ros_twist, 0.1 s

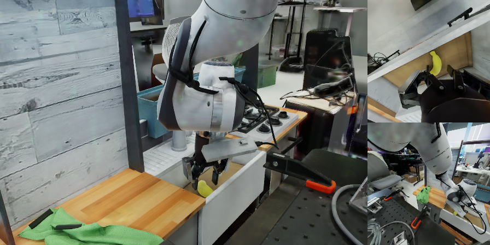R 611 -282 -52, 10 -3 -99, 42 91 1, 57. Camera 180 321 434, 60 -71 -38, -76 -64 0

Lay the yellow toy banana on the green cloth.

twist: {linear: {x: 0.001, y: 0.000, z: -0.026}, angular: {x: 0.00, y: 0.00, z: 0.00}}
gripper: {position: 0.057}
